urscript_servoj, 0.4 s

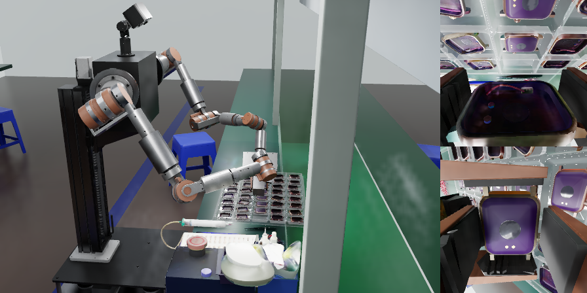R joints -57 71 70 -74 68 79 27, 507 -96 99, 1 71 -71, -2 -71 -71, 37. L joints -125 -107 121 -63 -37 66 -135, 505 -88 86, 1 -70 -71, 100 0 1, 54. Camera 517 -1776 874, -10 93 -34, 99 10 0
servoj([-1.0015, 1.2473, 1.2175, -1.2997, 1.1852, 1.3819, 0.4683]) # right
rq_move(124) # right
servoj([-2.1820, -1.8708, 2.1191, -1.0933, -0.6455, 1.1504, -2.3478]) # left
rq_move(65) # left

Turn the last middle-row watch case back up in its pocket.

rq_move(167) # right
servoj([-2.1750, -1.8571, 2.1186, -1.1378, -0.6474, 1.1798, -2.3623]) # left
rq_move(44) # left
